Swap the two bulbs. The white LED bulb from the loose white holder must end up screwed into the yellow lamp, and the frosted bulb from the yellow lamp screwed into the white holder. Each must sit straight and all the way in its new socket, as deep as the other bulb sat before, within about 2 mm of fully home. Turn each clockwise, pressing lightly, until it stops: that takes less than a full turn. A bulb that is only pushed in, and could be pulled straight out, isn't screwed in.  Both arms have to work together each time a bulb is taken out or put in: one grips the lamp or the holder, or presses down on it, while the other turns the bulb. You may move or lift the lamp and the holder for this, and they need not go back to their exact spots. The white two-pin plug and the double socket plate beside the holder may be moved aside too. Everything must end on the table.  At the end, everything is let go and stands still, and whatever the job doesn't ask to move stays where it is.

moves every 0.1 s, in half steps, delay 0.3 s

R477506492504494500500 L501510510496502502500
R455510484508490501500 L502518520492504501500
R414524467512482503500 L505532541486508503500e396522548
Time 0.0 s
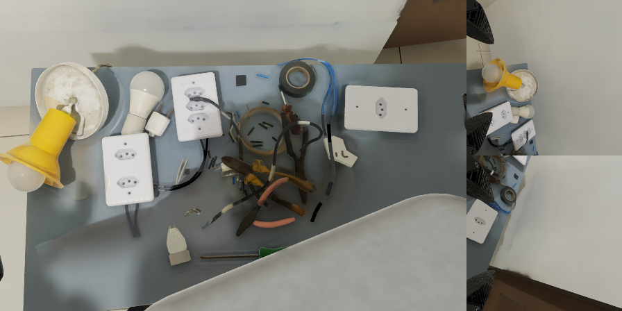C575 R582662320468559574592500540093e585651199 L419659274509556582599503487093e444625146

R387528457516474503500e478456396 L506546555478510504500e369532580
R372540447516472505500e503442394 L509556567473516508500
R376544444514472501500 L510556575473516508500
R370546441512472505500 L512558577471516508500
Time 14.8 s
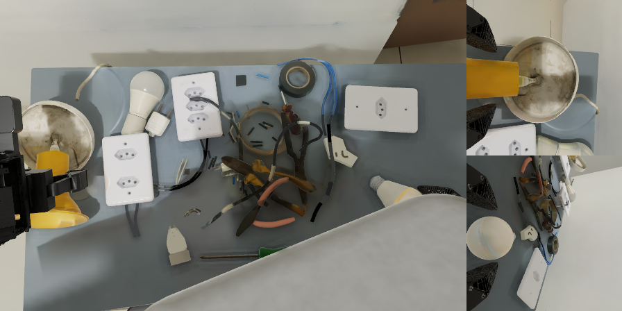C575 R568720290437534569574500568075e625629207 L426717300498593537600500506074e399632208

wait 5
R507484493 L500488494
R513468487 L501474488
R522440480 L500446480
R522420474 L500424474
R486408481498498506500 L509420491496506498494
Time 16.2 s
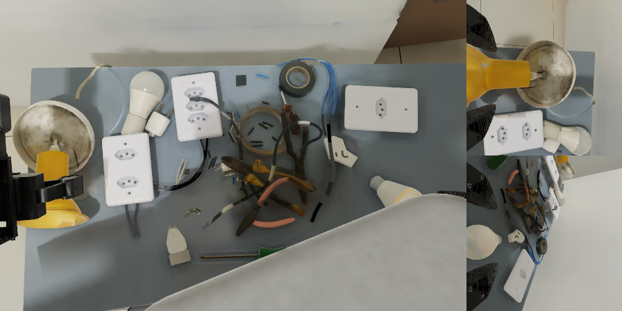C575 R566701285436534569574503568076e637612209 L430700296501595533600499502072e396627211

R370446523490496519500 L563488589479528490491
R365454529490496519500 L563506585479528490490
R361452531492496519500 L562514581479526490493e568446646
R363454529492498519500e446588478 L557532567481522490493e560430623
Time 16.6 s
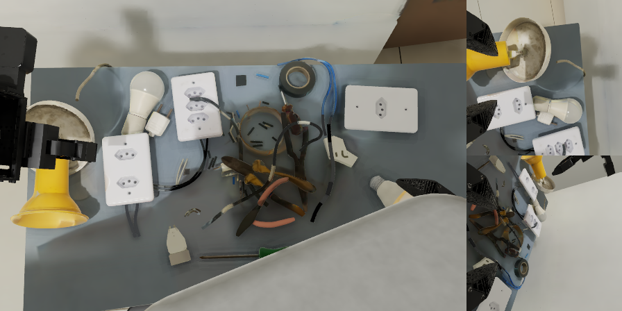C575 R544689287431533564571515569076e638610212 L441696309512598517598491483060e402625235

R363454529494498520500e435594481 L539542563484520497500
R394462525497498518500 L528542544486516497500e562446581
R424468520497498514500 L525532532490512497500e553452563
R463484511498498506500 L501516518496506504500
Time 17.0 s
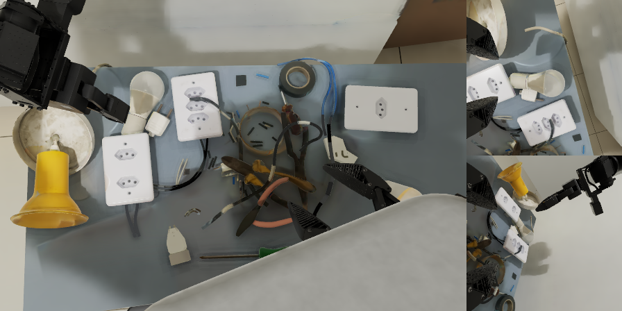C575 R517683291426530560567529569076e630623209 L451702322520598503594482470052e415617258

R487490507 L490508503
R500498504 L496502500
hold
hold
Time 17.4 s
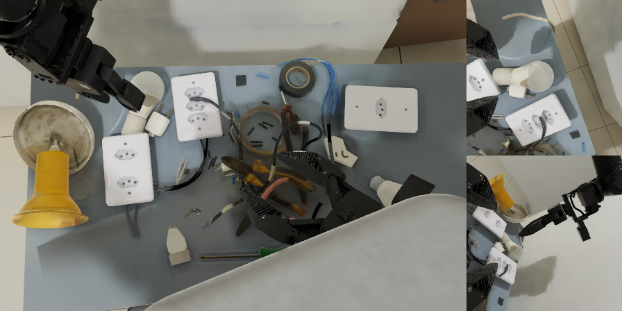C575 R507679294423526559564533569076e624631209 L455706326521598497591479465051e422611267

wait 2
L504520498
L508542499
L511566493
L513578491
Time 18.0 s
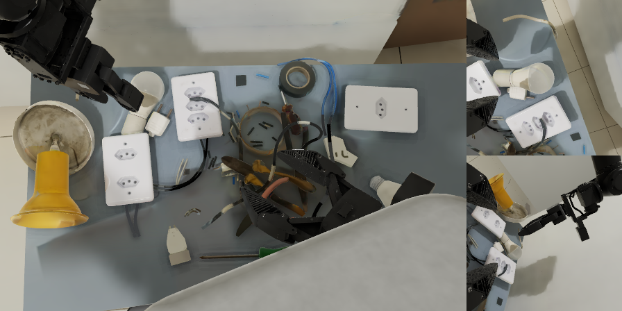C575 R507679294423526559564533569076e624632209 L455706326521598497592479466051e422612268

L511564491
L507548491
L502528496
L502520496
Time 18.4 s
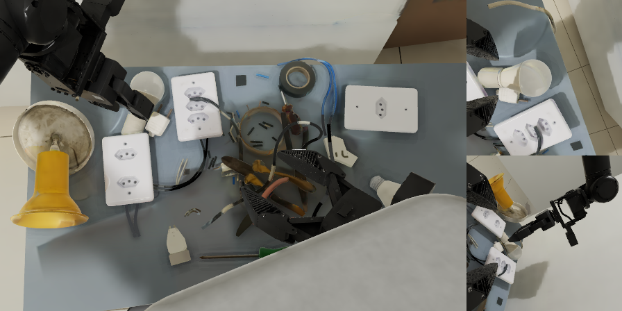C575 R507679294423526559564533569076e624632209 L458719326522598497592479466051e427615268

L500510500502498500460
L498506500502498500460e496494502
L500502498500500500460e496492504
L492502499500502504470
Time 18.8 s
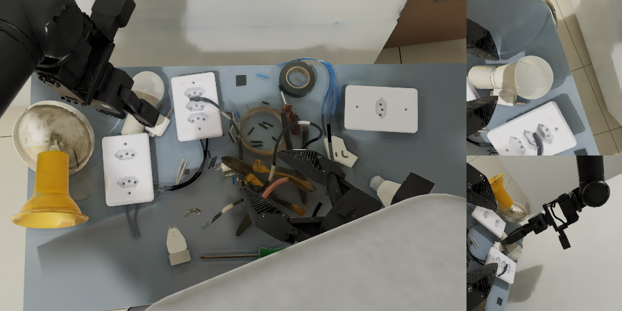C575 R507679294423526559564533569076e624632209 L459723326521598498592480466043e429617268

L494500500500500502470
L496500500500500500470
hold
hold
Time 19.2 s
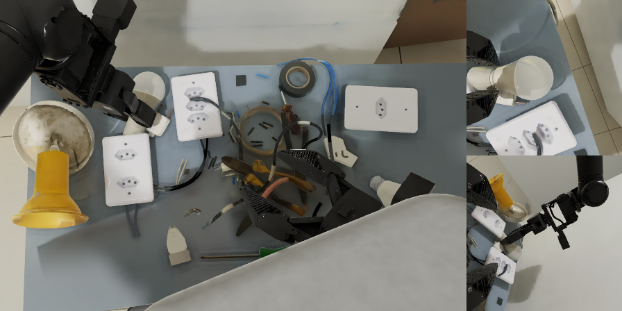C575 R507679294423526559564533569076e624632209 L459723325521598498592479466031e428616268

hold
hold
L501500508
L501498514
